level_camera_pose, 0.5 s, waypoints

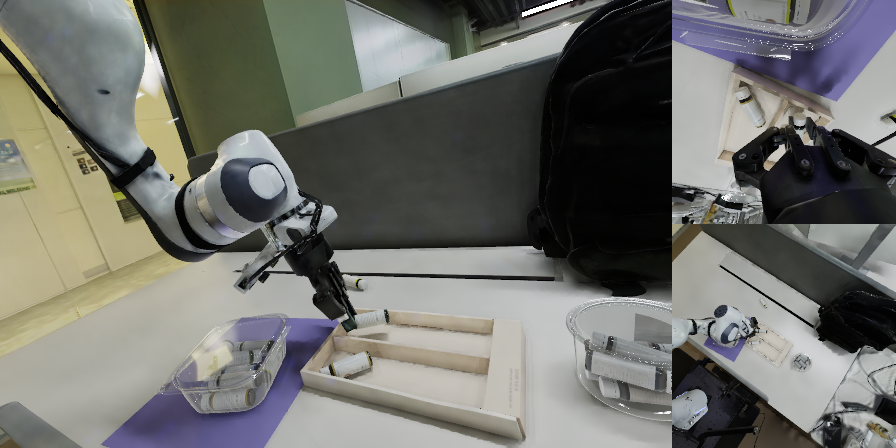R -44 297 504, 29 96 -2, 8 0 100, 22. Camera 341, -6 24 97, 97 22 0
R489574376529596498508500600022

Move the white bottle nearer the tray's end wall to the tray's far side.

R489578376527596496511501599000
